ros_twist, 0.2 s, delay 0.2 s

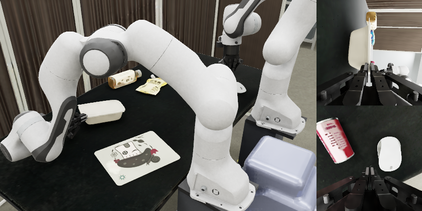R 248 -354 89, -14 12 -98, -61 -79 -1, 2. L 548 319 69, 5 -99 -13, 3 -13 99, 5. Camera -356 947 781, 54 -66 -53, -78 -63 0

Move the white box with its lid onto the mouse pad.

right_twist: {linear: {x: -0.001, y: -0.002, z: 0.000}, angular: {x: 0.00, y: 0.00, z: 0.00}}
right_gripper: {position: 0.000}
left_twist: {linear: {x: -0.001, y: -0.001, z: 0.001}, angular: {x: 0.00, y: 0.00, z: 0.00}}
left_gripper: {position: 0.000}
